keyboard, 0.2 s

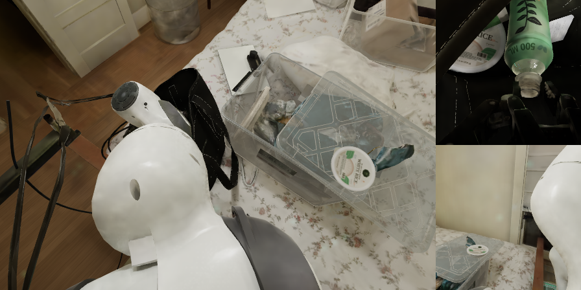R -102 733 363, 24 95 19, 24 -24 94, 33. Camera 965, 0 91 42, 100 0 0

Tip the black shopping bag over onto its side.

-
